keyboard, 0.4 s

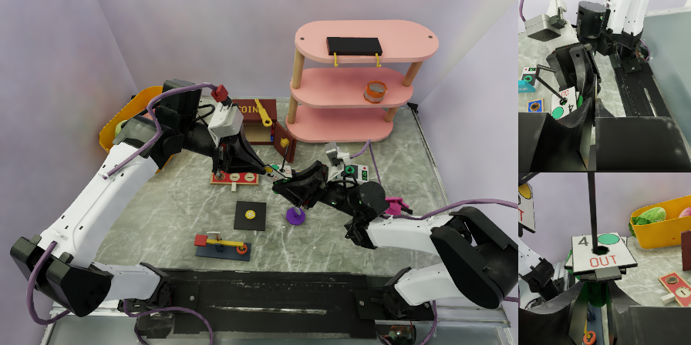R 52 600 364, -91 -28 29, 20 31 93, 18. L 7 489 335, 96 17 -22, -22 1 -98, 2. Camera 846, 1 83 55, 100 -1 0

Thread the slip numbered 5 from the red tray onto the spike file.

R> x18 L> d11 f1 w10 l1 x2
